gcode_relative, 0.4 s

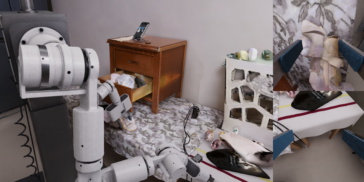R 509 -431 93, 73 -1 -69, 0 -100 2, 94. L 452 135 66, 35 10 -93, -92 -13 -36, 69. Base. Head 23 46. Camera -100 -846 778, 50 77 -40, 84 -54 0

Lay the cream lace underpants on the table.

T2 G91 G1 X-51.6 Y-20.2 Z98.9 A-5.5 B11.9 C-4.0 S67.6
